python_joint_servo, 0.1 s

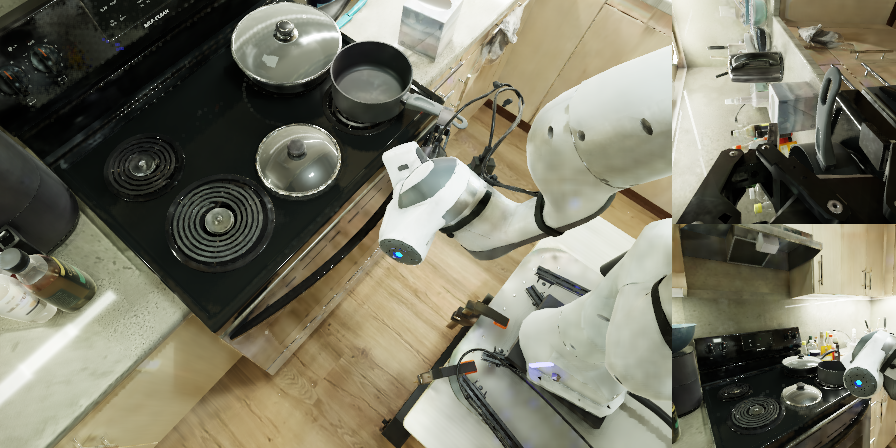R joints 12 0 -3 -155 -92 109 65, 433 -154 136, 32 -91 -27, -10 25 -96, 72. Camera 243 397 866, 27 -31 -91, -76 -65 0
arm.servo_j([0.217, 0.001, -0.046, -2.698, -1.608, 1.897, 1.126])
arm.gripper.move(0.072)

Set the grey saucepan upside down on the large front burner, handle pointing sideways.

arm.servo_j([0.213, 0.261, -0.061, -2.628, -1.735, 1.718, 1.306])
